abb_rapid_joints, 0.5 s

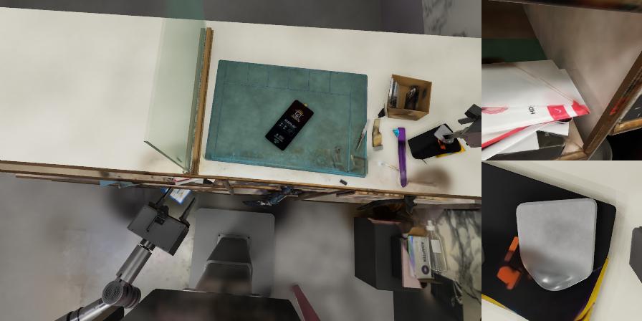R joints 156 -41 -105 -59 50 118 -57, 528 -630 312, 13 12 -98, 72 -70 1, 60. L joints -44 -72 148 -125 94 34 -86, 276 164 216, 87 -39 -31, -33 -91 24, 80. Camera 250 -24 997, 20 1 -98, 8 -100 0
T_ROB_R: MoveAbsJ [155.7,-41.2,-105.0,-59.2,49.7,117.9,-57.1], vmax, fine, tool0;
T_ROB_R: g_MoveTo 60.2;
T_ROB_L: MoveAbsJ [-44.3,-71.8,147.7,-125.3,93.7,34.5,-86.0], vmax, fine, tool0;
T_ROB_L: g_MoveTo 80.0;

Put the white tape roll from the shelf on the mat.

T_ROB_R: g_MoveTo 59.2;
T_ROB_L: MoveAbsJ [-38.1,-68.2,134.2,-121.3,99.8,44.5,-98.3], vmax, fine, tool0;
